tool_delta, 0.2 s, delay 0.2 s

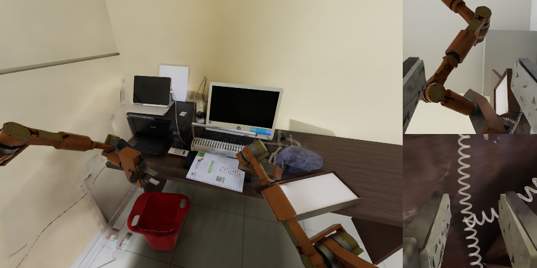R 315 615 560, 61 70 37, 75 -34 -57, 22. L -169 501 437, 86 -4 -51, 3 100 -3, 39. Base. Camera 684, 0 57 82, 100 -1 0

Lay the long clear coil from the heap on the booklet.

R501492517503502498498 L500500500500500500501 B500500500
